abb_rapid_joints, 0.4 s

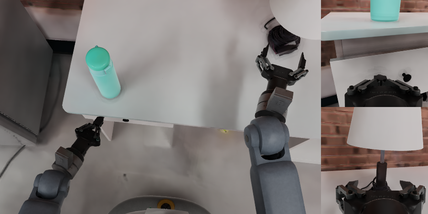R joints -65 75 22 105 18 -18 28, 589 -308 129, 94 -26 -21, -26 -97 4, 94. L joints 84 -69 -27 -82 -14 -14 18, 415 231 -115, 87 -34 -35, -37 -93 0, 0. Camera 120 10 967, 30 3 -95, 9 -100 0
T_ROB_R: MoveAbsJ [-64.8,74.8,21.8,105.0,17.8,-17.7,28.4], vmax, fine, tool0;
T_ROB_R: g_MoveTo 93.7;
T_ROB_L: MoveAbsJ [83.9,-68.7,-26.9,-82.2,-14.3,-14.1,18.4], vmax, fine, tool0;
T_ROB_L: g_MoveTo 0.0;

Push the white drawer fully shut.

T_ROB_R: MoveAbsJ [-62.6,73.3,20.7,103.3,20.7,-16.5,31.2], vmax, fine, tool0;
T_ROB_R: g_MoveTo 94.0;
T_ROB_L: MoveAbsJ [83.2,-68.7,-26.9,-82.3,-14.4,-13.4,18.4], vmax, fine, tool0;
